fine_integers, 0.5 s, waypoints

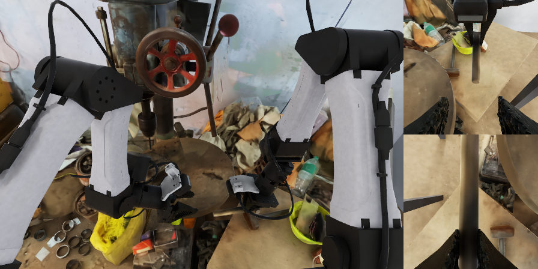R 267 -208 53, -5 32 -95, 100 5 -3, 19. L 263 -40 100, 8 -90 -43, -100 -10 2, 51. Camera -80 -4 623, 77 -12 -63, -11 -99 6
26661,-20809,5347,-19796,-20716,-2980,1855,26277,-4024,9967,16177,-14514,10055,5081

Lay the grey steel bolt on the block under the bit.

27323,-19599,6921,-19125,-20888,-3537,0,26277,-4024,9967,16178,-14515,10057,5004
